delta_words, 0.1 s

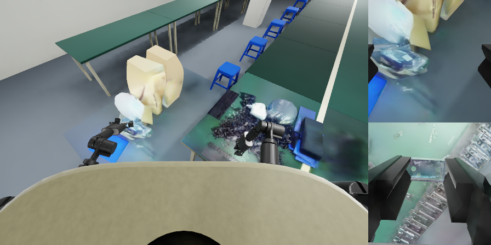R 374 864 315, -1 100 0, -16 -1 -99, 28. L -417 749 487, -3 66 75, 100 3 1, 78. Base. Camera 936, 0 84 54, 100 0 0

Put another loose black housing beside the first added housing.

R near 1 cw 24 close 4 L right 0 B500500500
